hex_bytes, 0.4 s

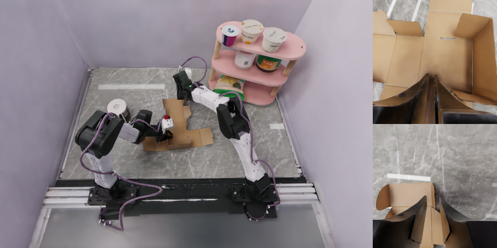R 6 888 711, -10 70 71, 99 1 12, 27. L -53 928 480, 86 46 21, 23 3 -97, 12. Camera 949, 2 86 51, 100 -3 0

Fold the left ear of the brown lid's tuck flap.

7F97FA8098057FC80AD568048007FE800800800D9B
